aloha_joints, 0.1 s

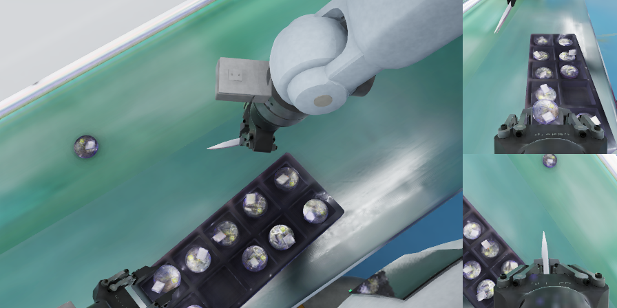R joints 70 75 -112 118 134 -26 17, 385 -18 147, 19 16 -97, 83 -56 7, 9. L joints 41 -3 29 -112 -38 -6 40, 283 190 55, 10 -75 -66, -99 -13 0, 41. Camera 136 163 967, 28 -18 -94, -54 -84 0
[0.718, -0.057, 0.502, -1.947, -0.661, -0.109, 0.690, 0.40, 1.224, 1.310, -1.947, 2.067, 2.335, -0.455, 0.303, 0.09]

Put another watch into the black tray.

[0.728, -0.045, 0.511, -1.941, -0.654, -0.118, 0.681, 0.26, 1.224, 1.310, -1.947, 2.067, 2.335, -0.455, 0.303, 0.00]
